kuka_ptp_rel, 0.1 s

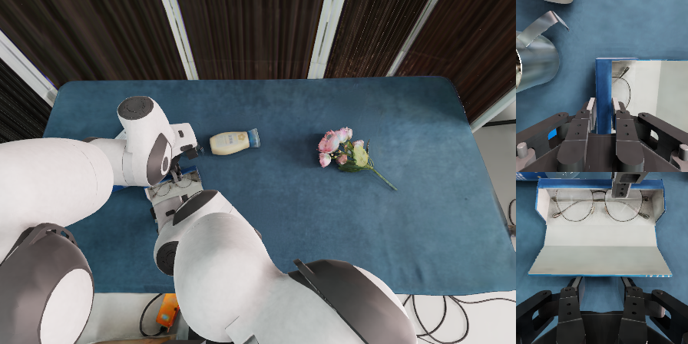R joints 60 33 -19 -120 -89 179 66, 427 191 26, 46 20 -86, 39 -92 0, 40. L joints -4 24 1 -125 -1 150 20, 559 220 47, 0 0 -100, -92 -38 0, 18. Camera 205 -24 867, 40 0 -92, 0 -100 0

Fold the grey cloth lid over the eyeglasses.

R: GRIP(39.6)
L: GRIP(3.4)
